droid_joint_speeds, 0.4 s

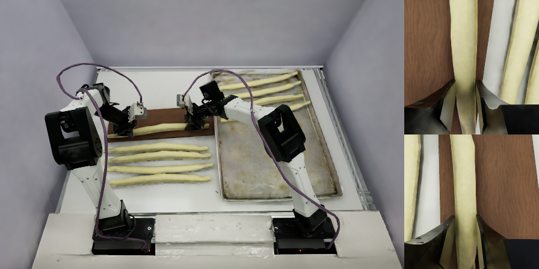R joints 34 136 102 -15 -44 -40, 405 103 43, -2 84 -55, 100 3 1, 28. L joints 12 117 85 -60 34 91, 377 323 43, 9 -55 -83, -98 -20 3, 27. Camera -109 45 859, 50 -1 -87, -1 -100 1

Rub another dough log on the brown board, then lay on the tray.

[0.00, 0.01, 0.04, 0.04, 0.06, 0.07, 0.85, -0.01, 0.14, 0.26, -0.17, 0.00, 0.09, 0.86]
